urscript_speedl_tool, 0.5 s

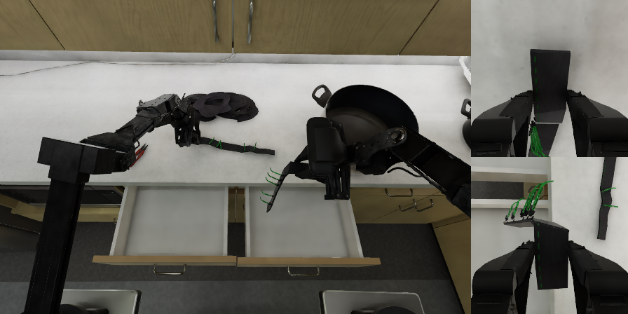R 148 474 224, -49 84 22, 2 -25 97, 27. L -128 724 452, 22 97 3, 1 -3 100, 27. Camera 766, 1 89 46, 100 -1 0

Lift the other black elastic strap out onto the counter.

speedl(in_tool([0.024, 0.004, 0.009, 0.00, 0.00, 0.00]), a=5) # right
rq_move(206) # right
speedl(in_tool([0.029, 0.000, 0.008, 0.01, 0.02, 0.01]), a=5) # left
rq_move(203) # left
